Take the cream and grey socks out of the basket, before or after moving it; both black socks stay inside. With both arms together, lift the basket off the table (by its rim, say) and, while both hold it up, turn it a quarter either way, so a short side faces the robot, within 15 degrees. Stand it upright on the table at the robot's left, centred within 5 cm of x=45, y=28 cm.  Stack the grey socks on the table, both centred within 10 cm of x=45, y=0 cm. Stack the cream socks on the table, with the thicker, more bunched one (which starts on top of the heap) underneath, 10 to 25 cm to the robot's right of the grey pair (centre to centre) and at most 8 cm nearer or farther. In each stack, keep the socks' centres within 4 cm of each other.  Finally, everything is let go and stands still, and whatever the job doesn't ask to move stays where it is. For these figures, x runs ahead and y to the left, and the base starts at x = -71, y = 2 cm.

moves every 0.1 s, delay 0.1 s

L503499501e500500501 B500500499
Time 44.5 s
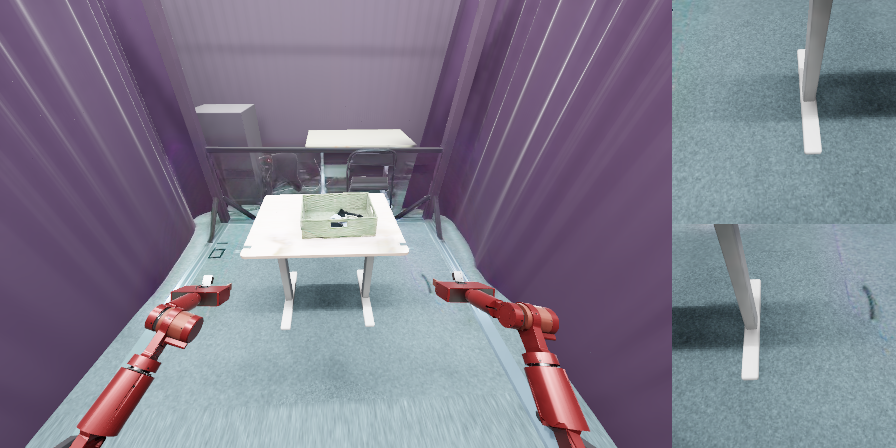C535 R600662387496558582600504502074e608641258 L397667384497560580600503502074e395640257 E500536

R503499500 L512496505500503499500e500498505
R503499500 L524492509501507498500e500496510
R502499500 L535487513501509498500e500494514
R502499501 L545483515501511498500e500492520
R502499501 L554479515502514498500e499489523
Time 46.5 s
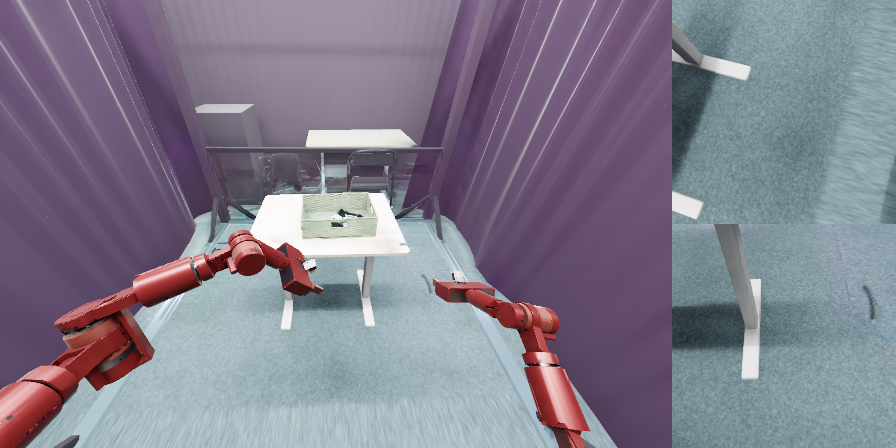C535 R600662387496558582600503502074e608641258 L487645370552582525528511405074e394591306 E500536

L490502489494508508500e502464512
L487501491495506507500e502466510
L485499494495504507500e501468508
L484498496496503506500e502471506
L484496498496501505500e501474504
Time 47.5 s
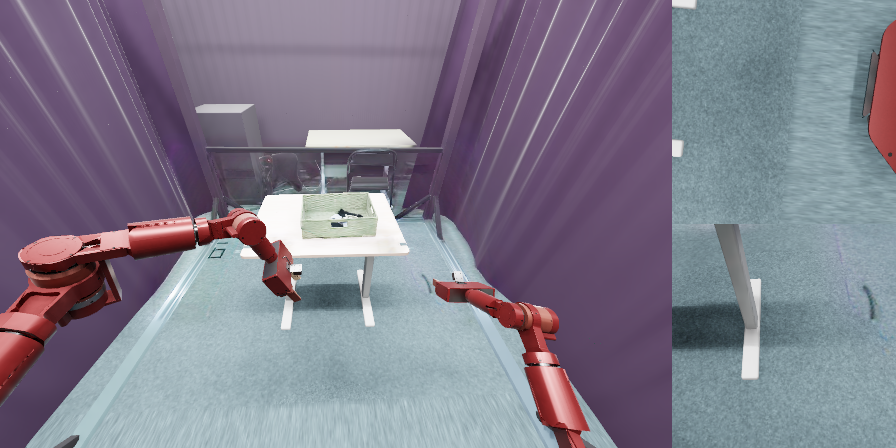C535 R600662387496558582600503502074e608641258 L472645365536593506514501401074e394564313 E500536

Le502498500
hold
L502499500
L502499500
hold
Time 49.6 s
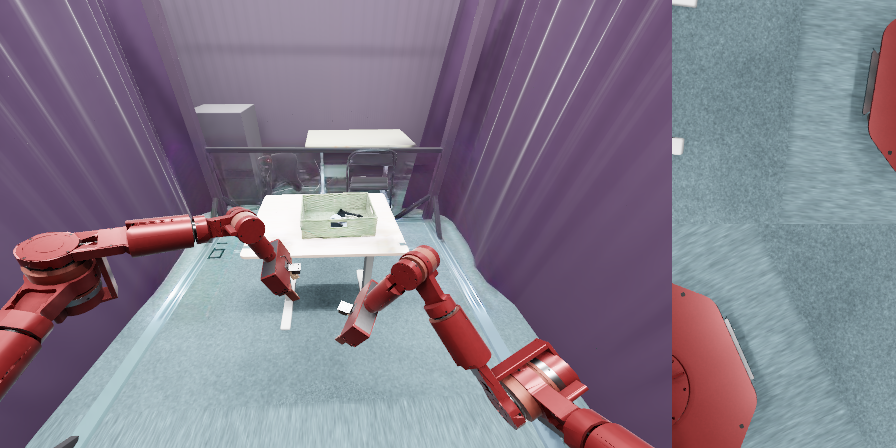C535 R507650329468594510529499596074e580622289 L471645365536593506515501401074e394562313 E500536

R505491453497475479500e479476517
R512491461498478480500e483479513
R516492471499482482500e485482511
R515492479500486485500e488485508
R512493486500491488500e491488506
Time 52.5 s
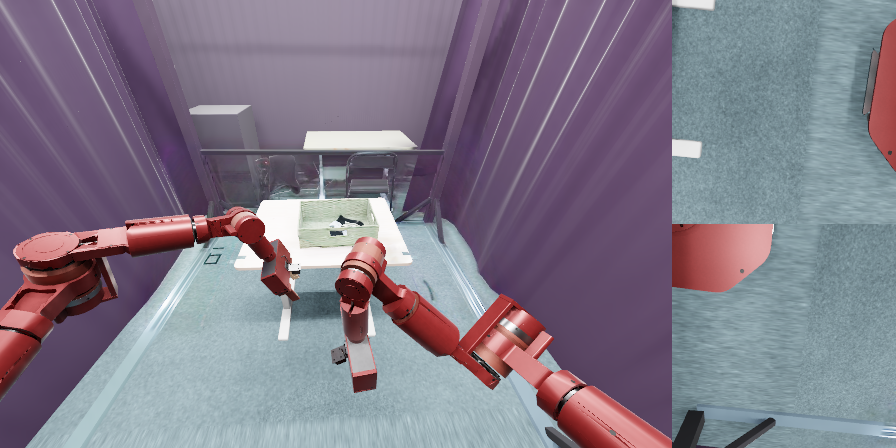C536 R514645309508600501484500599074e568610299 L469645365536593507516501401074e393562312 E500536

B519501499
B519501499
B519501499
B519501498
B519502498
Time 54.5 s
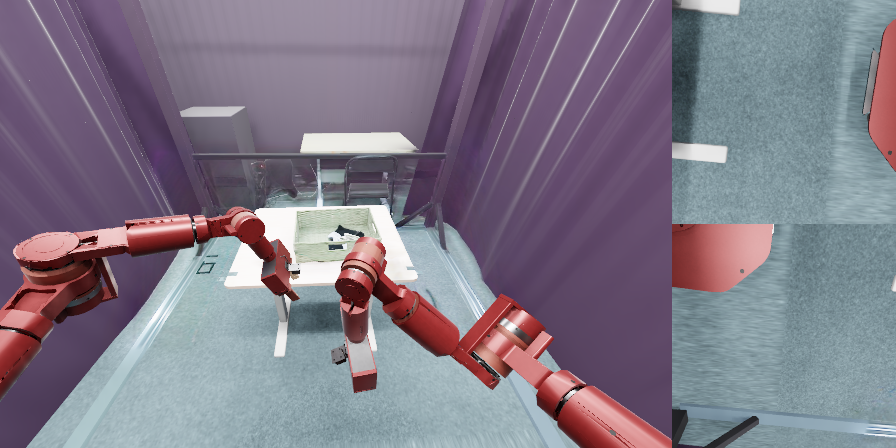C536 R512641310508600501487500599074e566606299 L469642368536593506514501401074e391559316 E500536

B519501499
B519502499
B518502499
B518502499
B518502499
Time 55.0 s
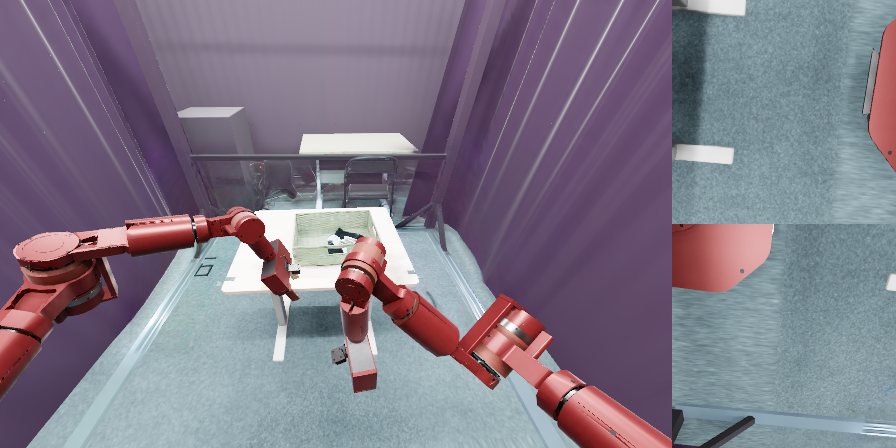C536 R511644306508600501485500599074e565609295 L467645363536593506515501401074e390562310 E500536

B519501498
B519501499
B519501499
B519501499
B519501498
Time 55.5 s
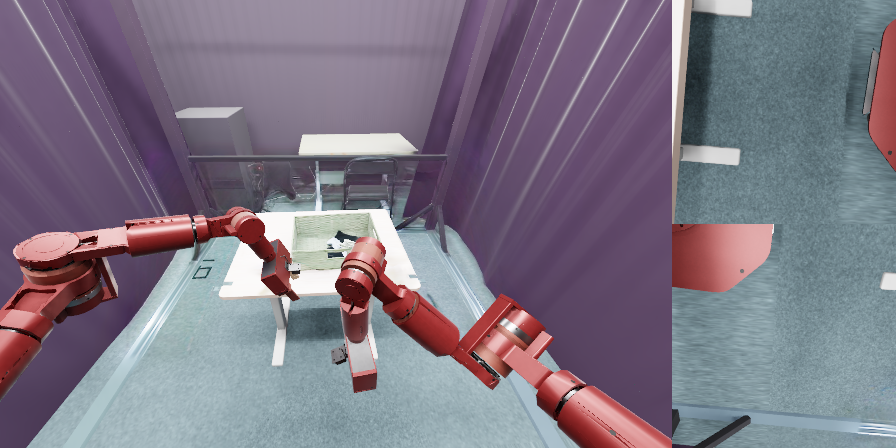C535 R512644311508600501486500599074e566609299 L468644368536593506514501401074e391561316 E500536

B519501499
B519502499
B519502499
B519502498
B519501499
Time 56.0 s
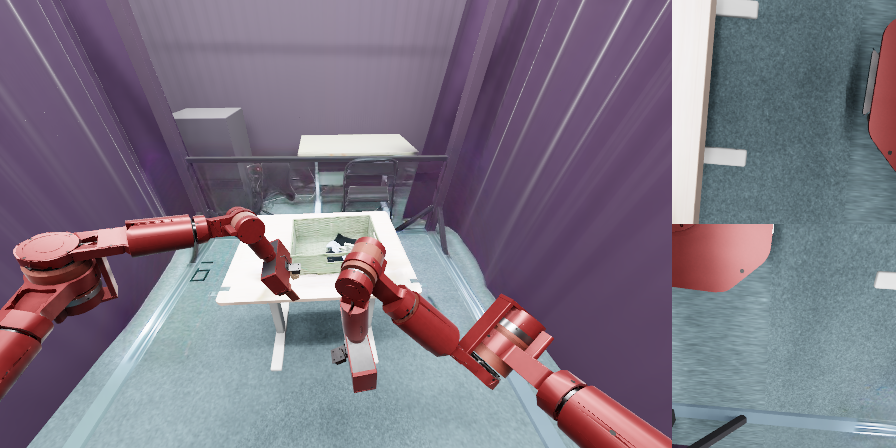C536 R508643313508600501487500599074e562608301 L465644370536593506513501401074e387561319 E500536

B519501499
B518501499
B518501499
B518501499
B519501499
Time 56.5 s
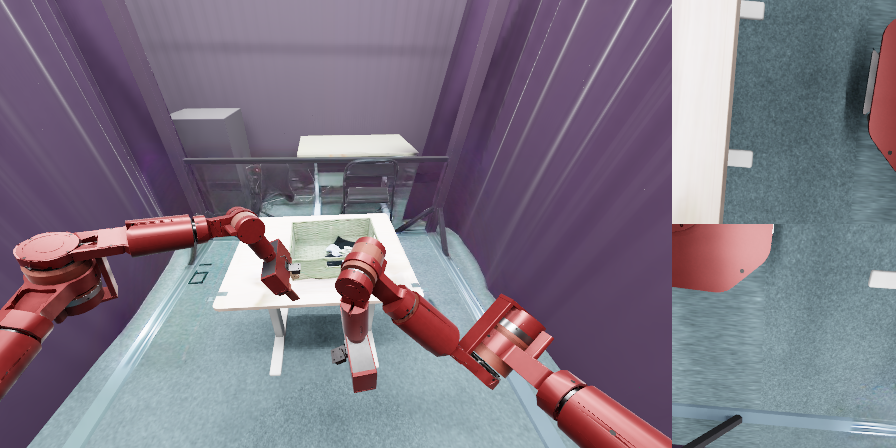C535 R511643313508600501485500599074e565608302 L467643369536593506515501401074e390561317 E500536

B519502499
B519502498
B519502498
B519501498
B519501499
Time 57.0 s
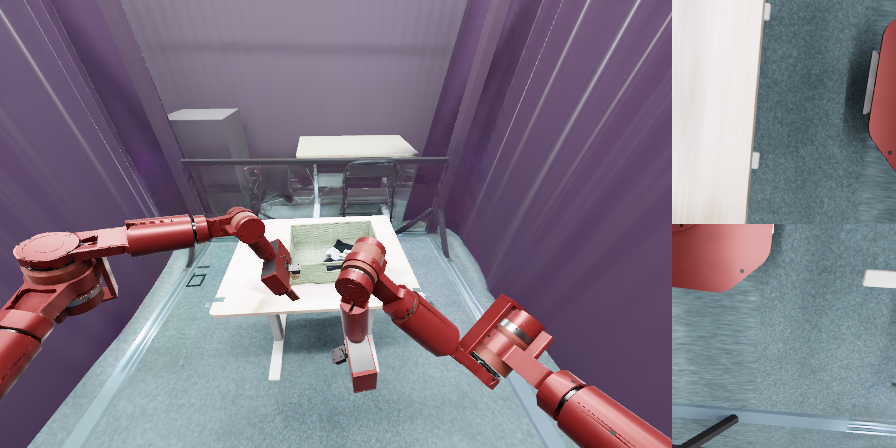C536 R512645309508600501486500599074e565610298 L468645366536593506514501401074e390562315 E500536

B519501499
B519501499
B519501499
B518501499
B518501499
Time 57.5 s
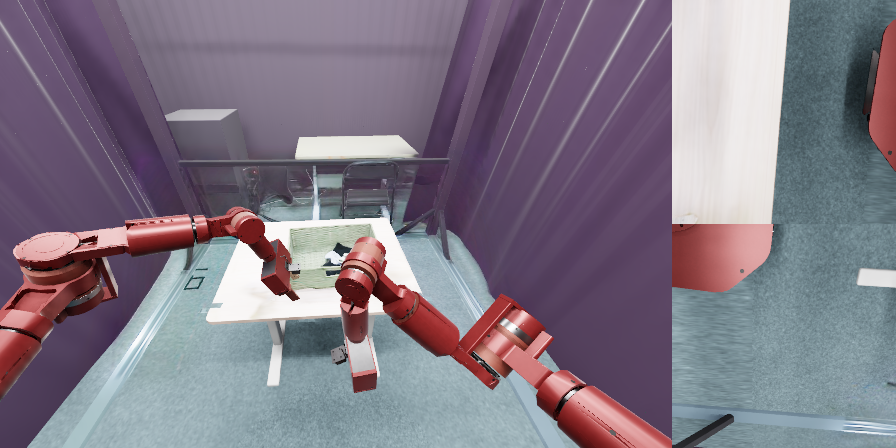C535 R509644313508600501487500599074e563609301 L466644370536593506514501401074e388562319 E500536

B518501499
B519502499
B519502499
B519502499
B519501498
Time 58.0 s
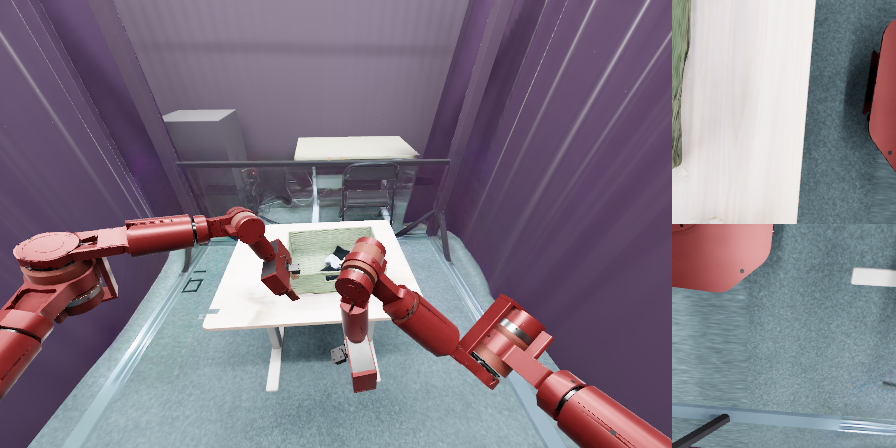C535 R515645311508600501486500599074e569610300 L471645368536593506515501401074e394562316 E500536

B519501498
B519501499
B519501499
B519501499
B519501499
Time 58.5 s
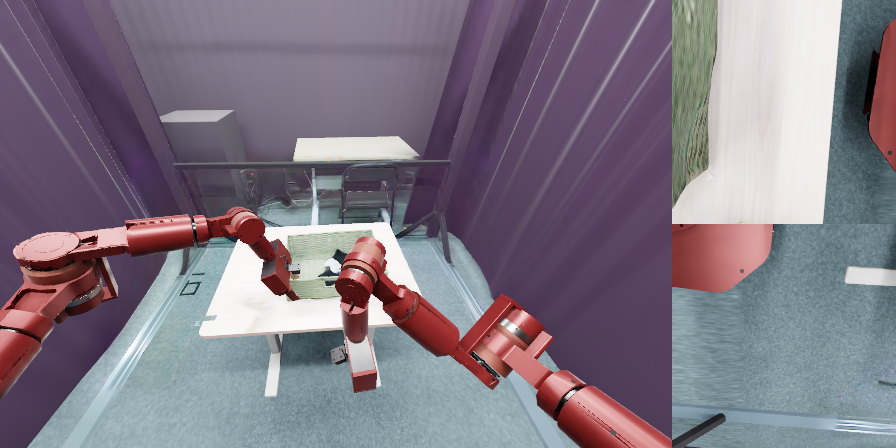C535 R514645311508600501485500599074e568610300 L470646368536593506515501401074e393563316 E500536

B518501499
B518501498
B518501498
B519501498
B519501499
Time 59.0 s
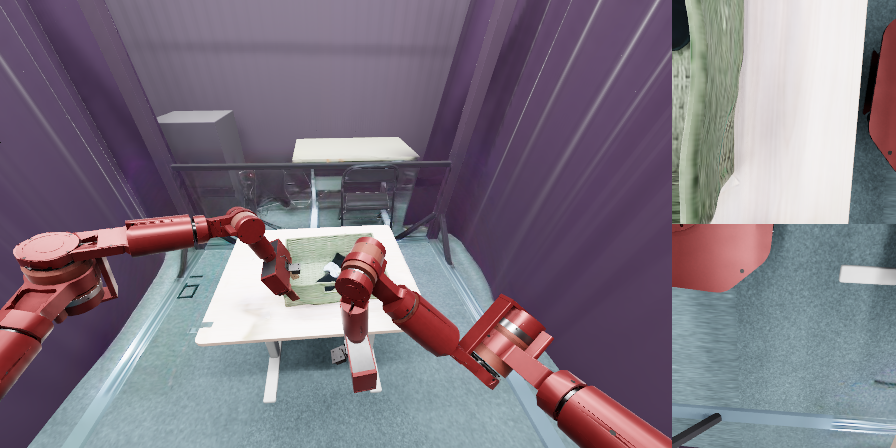C535 R513638310508600501488500599074e566603297 L470638368537593505512501401074e392556318 E500536

B519501499
B519501499
B519501499
B519501499
B519501499
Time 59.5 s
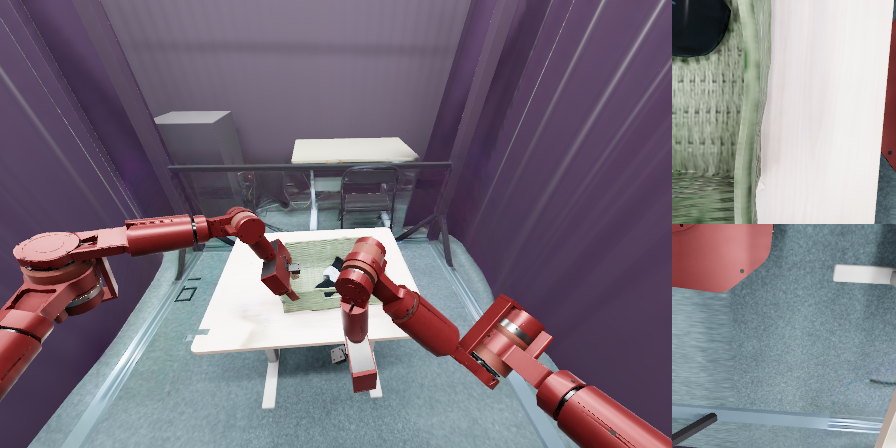C536 R509646310508600501487500599074e563611298 L466646367536593506513501401074e388564316 E500536

B519501499
B519501499
B519501499
B518501499
B518501499
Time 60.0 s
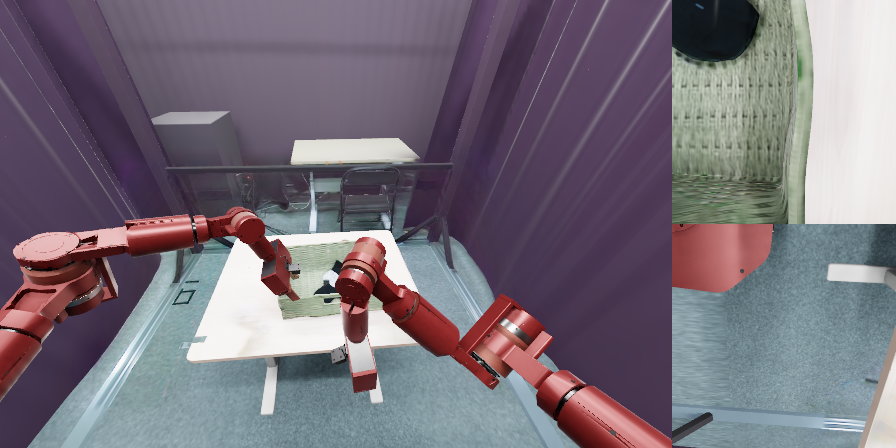C536 R511644309508600501488500599074e564609296 L468645366537593505513501401074e389562316 E500536

B518501499
B519501499
B519501498
B519501498
B519501499
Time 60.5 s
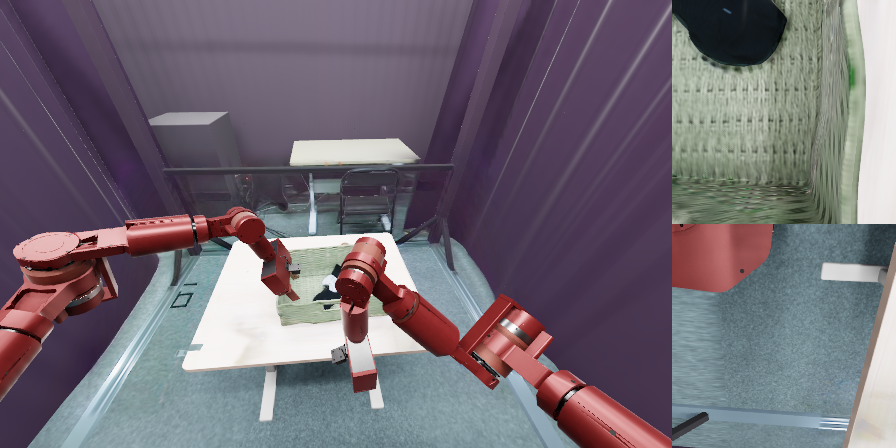C535 R514644310508600501485500599074e567609299 L469645367536593506515501401074e392562314 E500536

B519501499
B519501499
B519501499
B519501499
B519501499
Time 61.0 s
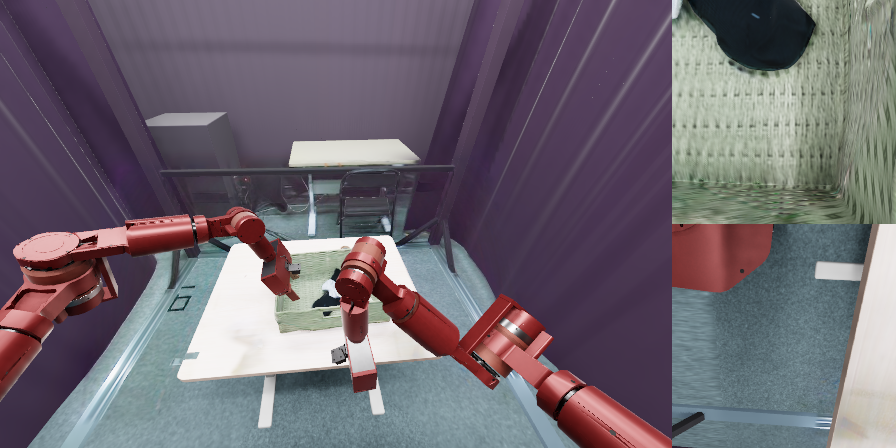C535 R510648311508600501487500599074e563613299 L467649368536593505513501401074e388566317 E500536

B518501499
B518501498
B518501498
B519501499
B519501499
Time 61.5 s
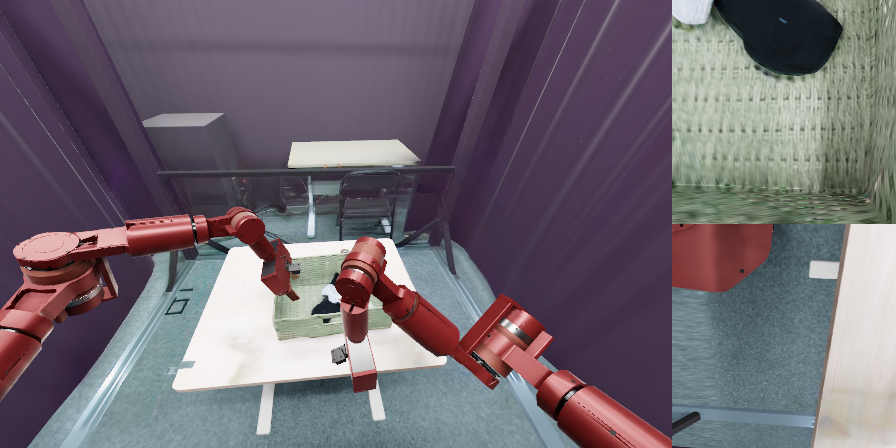C535 R510645311508600501486500599074e564610299 L467646368536593506514501401074e389563317 E500536

B519501499
B519500499
B519500499
B519500499
B519500499
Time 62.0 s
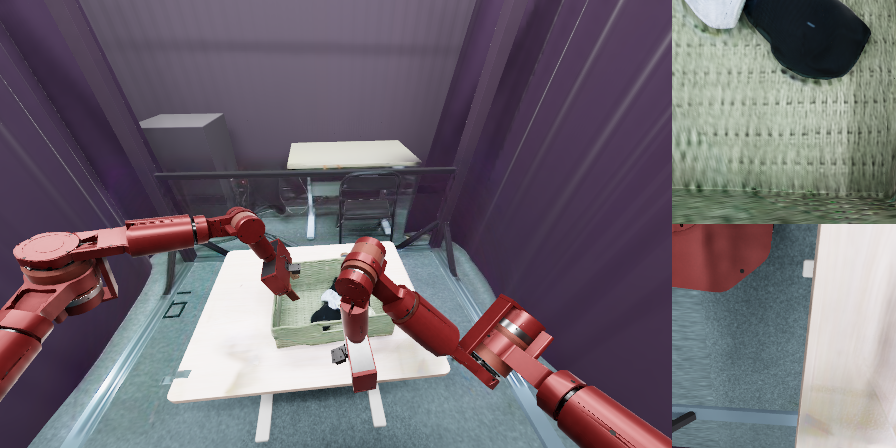C536 R511644310508600501487500599074e565609299 L468645368536593506514501401074e390562317 E500536

B519500498
B519500498
B519500499
B519500499
B518500499
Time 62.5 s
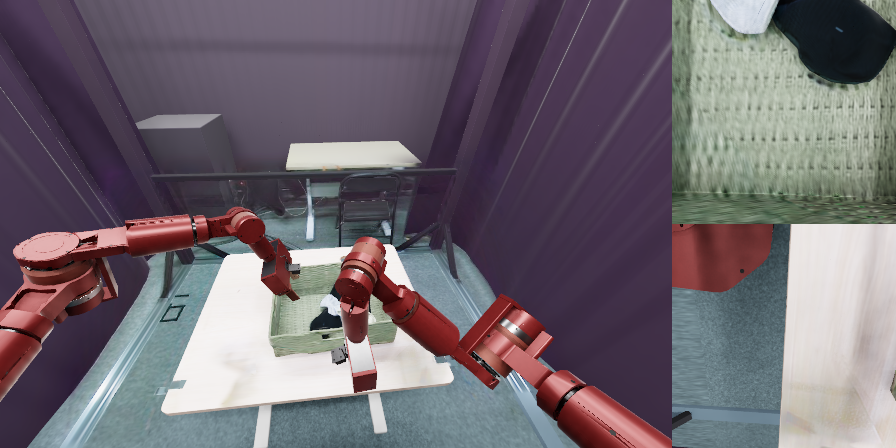C536 R514643313508600501486500599074e568608302 L470643370536593506515501401074e393560318 E500536

B518500499
B518500499
B519500499
B519500498
B519500499
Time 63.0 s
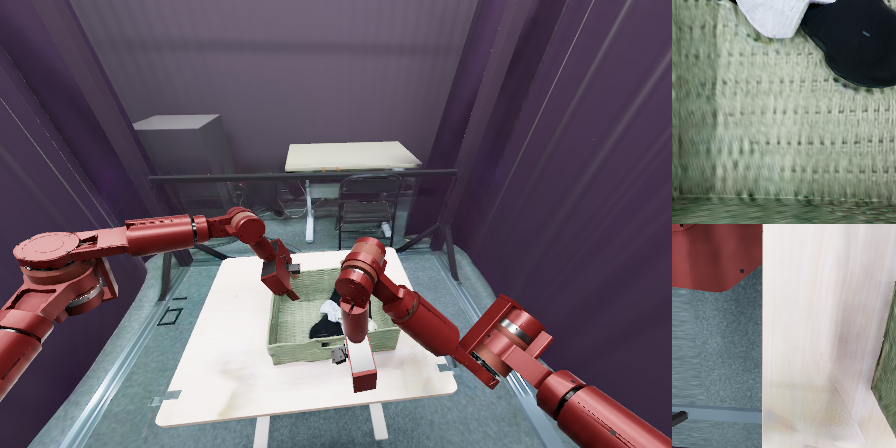C535 R512643311508600501487500599074e565608299 L468643368536593506513501401074e390561317 E500536

B519500499
B519500499
B519500498
B519500499
B519500499
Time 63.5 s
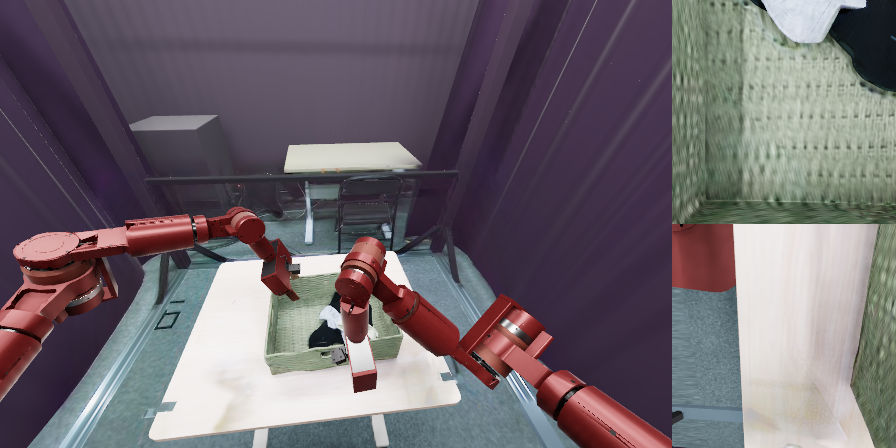C536 R510646308508600501487500599074e564611296 L467646366536593505513501401074e389564315 E500536

B519500499
B519500498
B519500499
B519500499
B519500499
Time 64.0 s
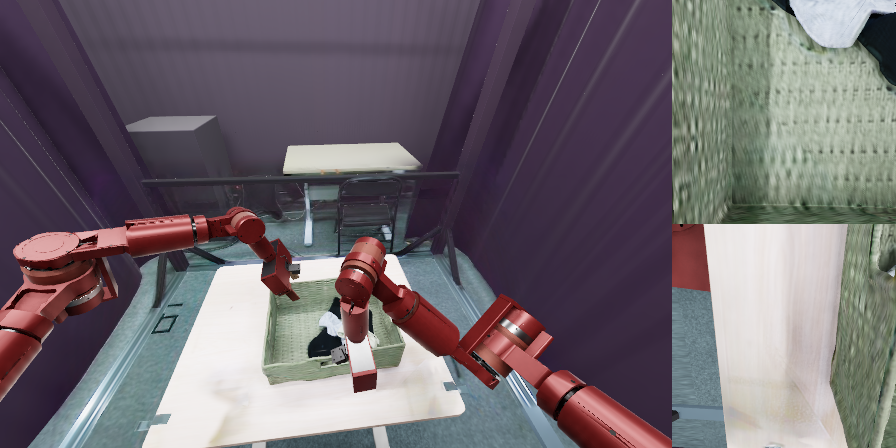C535 R512643311508600501486500599074e566608299 L469643368536593506514501401074e391561317 E500536

B519500499
B519500498
B514500499
B508500499
hold
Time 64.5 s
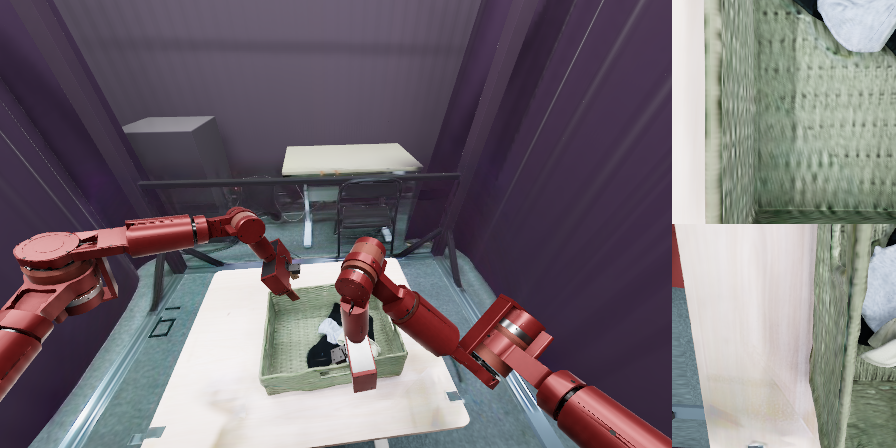C536 R512645310508600501486500599074e565610298 L468645367536593506514501401074e390563315 E500537

hold
hold
hold
E500643
E500643
E500597
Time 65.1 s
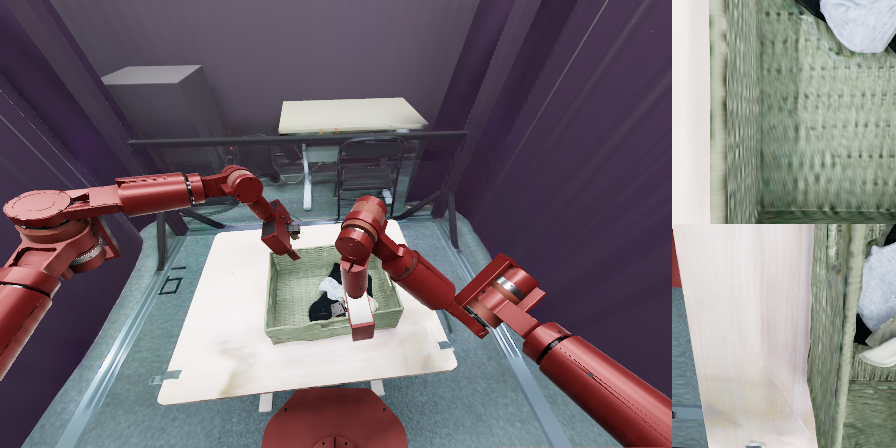C545 R514641309508600501487500599074e567606297 L471641367536593505513501401074e393559316 E500547

E500526
hold
hold
R500503505500500500485 L501503506499500500485
R500505510500500500485 L501506511499500500485
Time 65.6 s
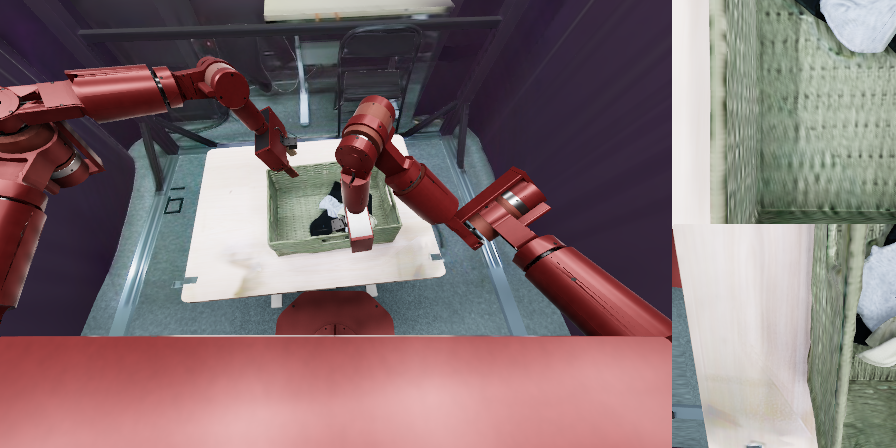C564 R511636306508600501487500599065e564601293 L467636365536593506513501401064e390554312 E500564

R500506511500500500495 L502507511
R500504507 L502504506
R501505506500501500488e497505495 L501505505500501500488
R501507509500501500488e497507493 L501508509500501500488
R500506506 L501506506
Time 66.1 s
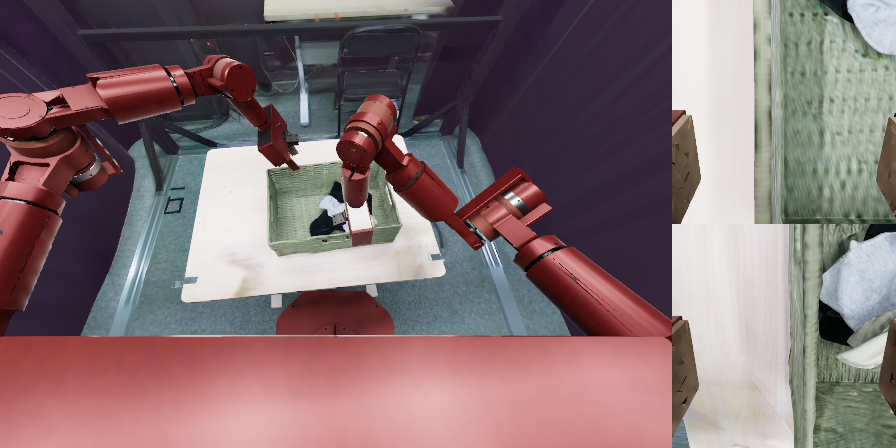C564 R511638311509600501487500599052e565601293 L468638369536593505512501401051e395556312 E500564

R500507503500500500490 L501508503500500500492
R500511504500500500491 L501512504500501500492
R500508503 L501508502
R500509502500500500495 L501509501500500500495
R500513502500500500495e498510491 L500513502500500500495
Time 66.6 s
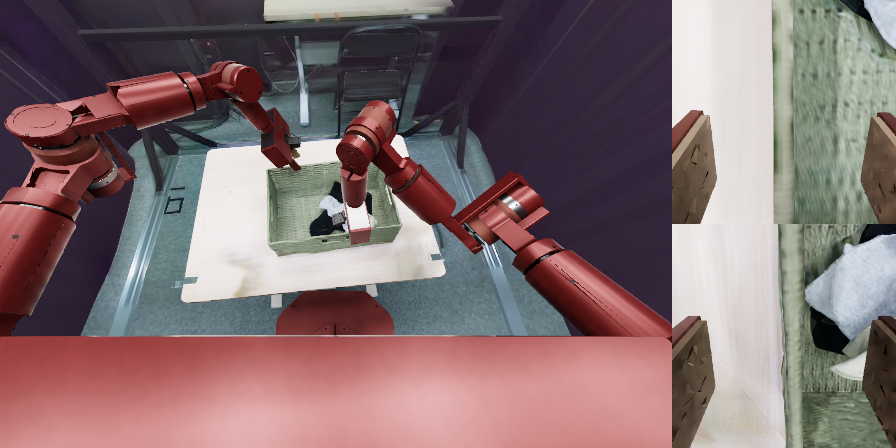C564 R511643312508600501487500599040e565603291 L469643371537593505512500401039e399560312 E500564

R500509501e496509490 L500509500
R500509499500501500494 L500509500500500500495
R500512500500500500494 L500513501
R500512500 L500512500
R500511500500500500495 L500511499
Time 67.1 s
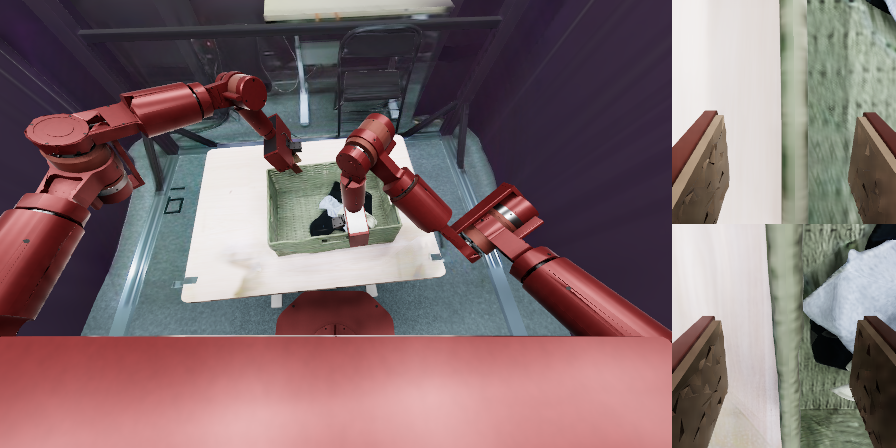C564 R511648313508600501488500599035e565607288 L468648371537593505512500401034e401564312 E500564

R500511500500500500495 L501512499
R500509500 L500509500
R500507500500500500495 L500507500499500500492
R500508500500500500495e498506493 L500508500500500500492
R500505500500500500472e497505494 L501505499500500500472
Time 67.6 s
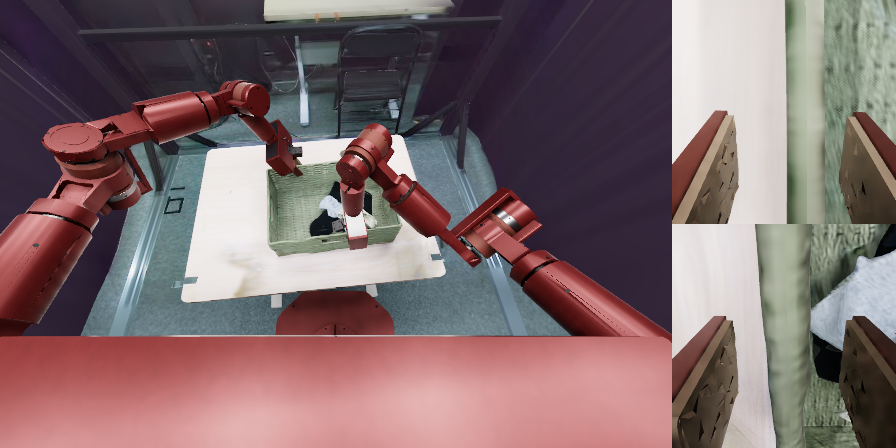C564 R511654313509600501487500599028e565609287 L469654371537593505512500401027e403567311 E500564

R501501500500501500473 L500502500500500500473
R500500500500501500492 L500501500500500500491
R500500500500501500492 L500500500500500500491
R500500500500501500492 L500500500500501500491
R500498500 L500498500
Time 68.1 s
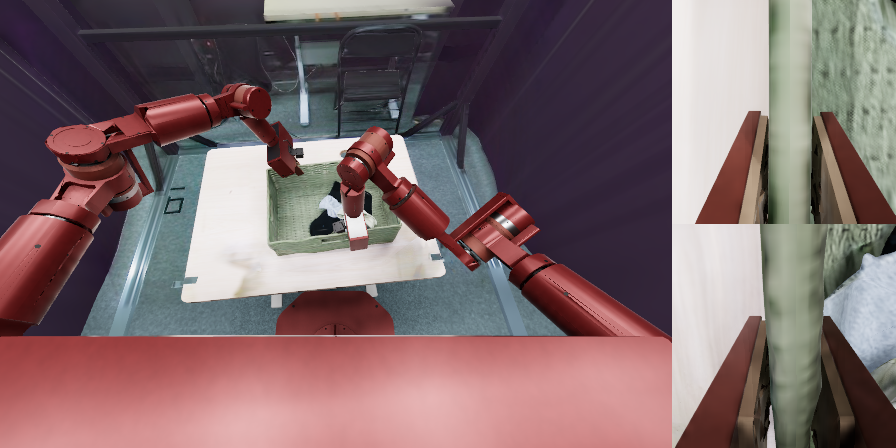C564 R511654313508600501487500599009e565610286 L469654371537593504513499401010e403567311 E500564

R500495500 L500495500
R500492500 L500492500
R500489501 L499489500
R500488501 L499488500
R500487500 L500487500
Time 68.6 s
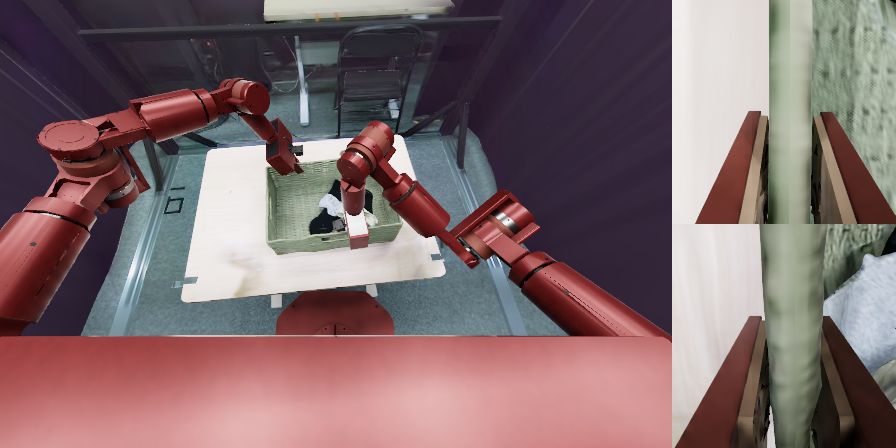C564 R511650313509600500487501599009e564608287 L469650371537593504513499401010e402565312 E500564

R500488500 L500488500
R499489501 L499489501
R499494500 L499494500
Re497502497
hold
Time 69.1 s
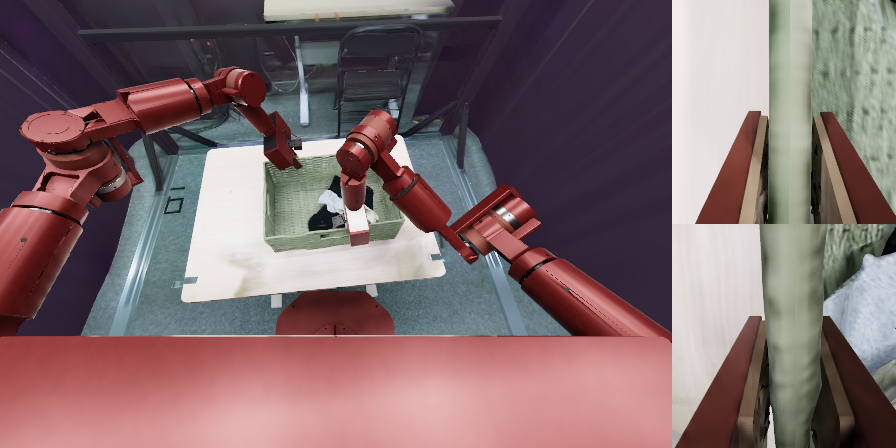C564 R511646313508600501487500599009e563606288 L469646371537593504513500401010e401562312 E500564

hold
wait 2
B502501506
B503503511
B504505516
B505507518
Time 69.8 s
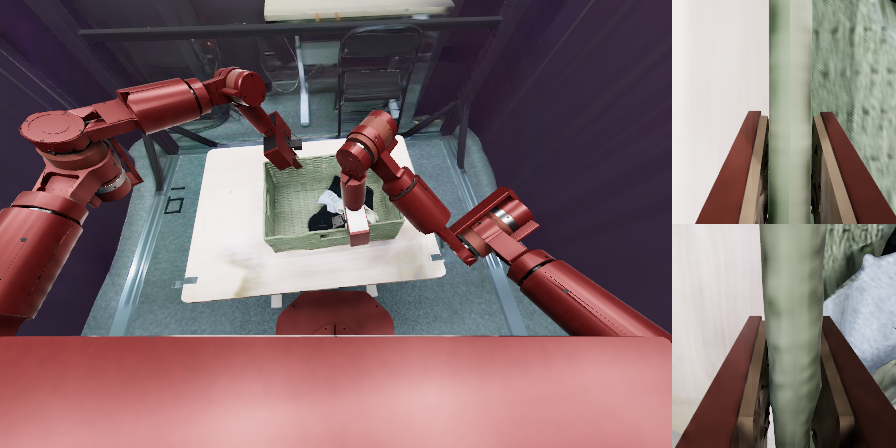C564 R511646313508600501487501599009e562607288 L468646371537593504513499401010e400562312 E500564

B505508520
B505508520
B504508520
B504507521
B504507521
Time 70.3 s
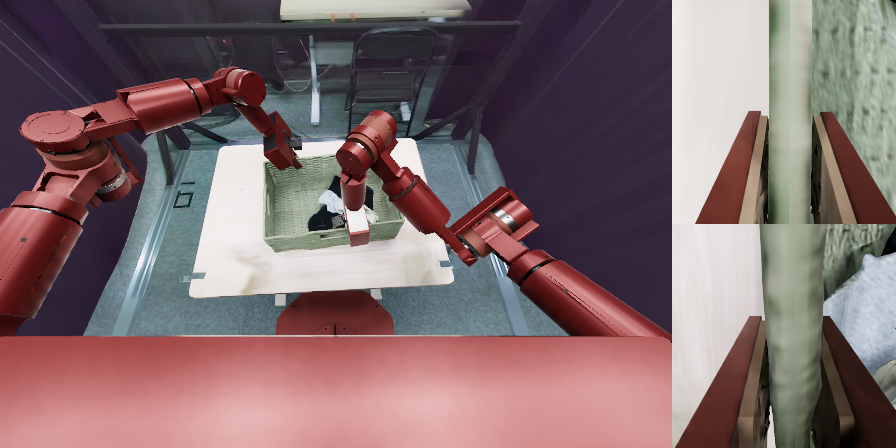C564 R509641313508600501485500599009e561602289 L466640371537593505514499401010e399557311 E500564

B505507520
B505508520
B505508520
B504508520
B504508521
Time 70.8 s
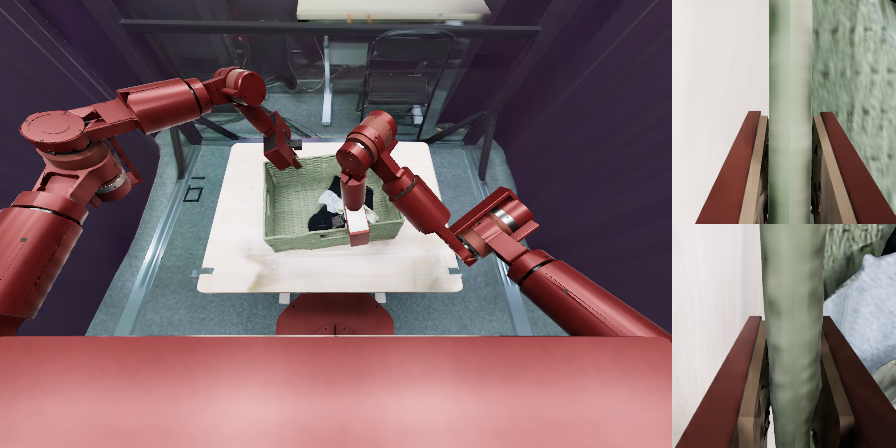C564 R513646314508600501486500599009e565606289 L471645372537593504513499401010e403562313 E500564

B504508521
B505508521
B505507520
B505507520
B505507520
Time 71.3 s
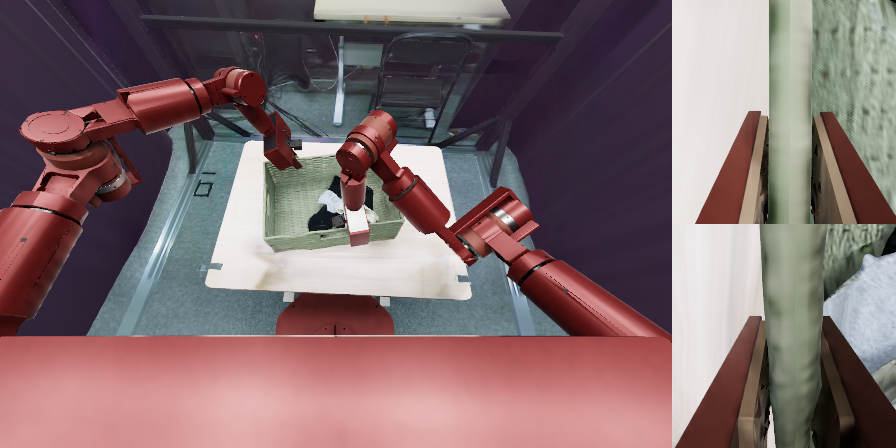C564 R512647317508600501485500599009e564608293 L469647375537593505514499401010e402563315 E500564

B504508520
B504508520
B504508520
B505508520
B505508520
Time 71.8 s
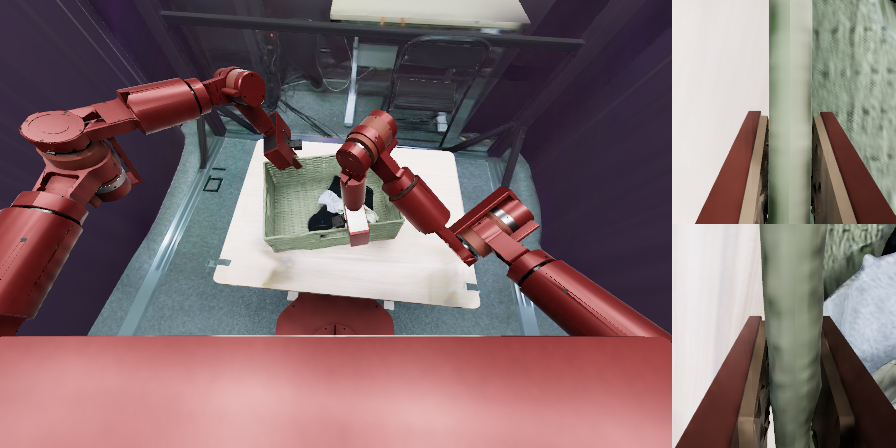C564 R512647314508600501486500599009e564608289 L469646372537593505513500401010e402563313 E500564

B505508521
B505507521
B504507521
B504507520
B504508520
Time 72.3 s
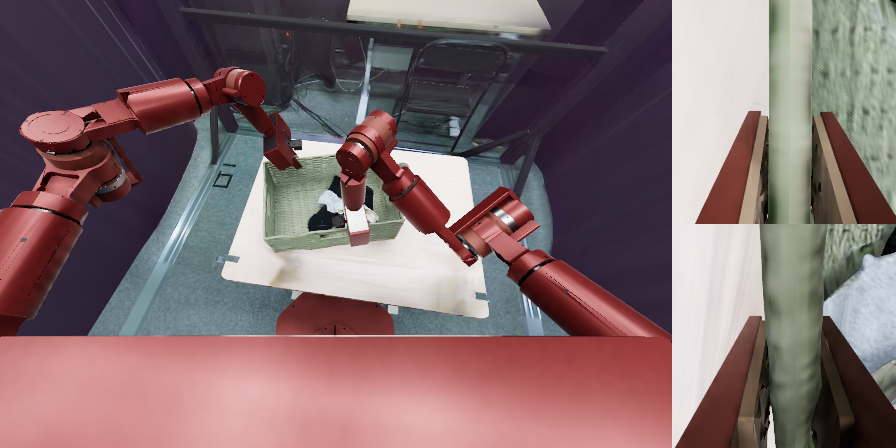C564 R511646314508600501485500599009e563606290 L468645372537593505514500401010e401562311 E500564

B505508520
B505508520
B505507520
B505507520
B505507521
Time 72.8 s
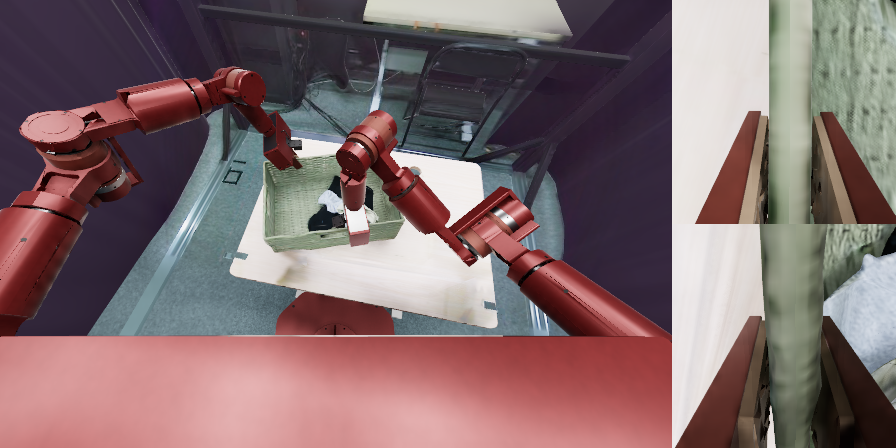C564 R512647313508600501486500599009e564608289 L469647372537593505513500401010e401563312 E500564

B505508521
B504508521
B504508520
B505507520
B505507520
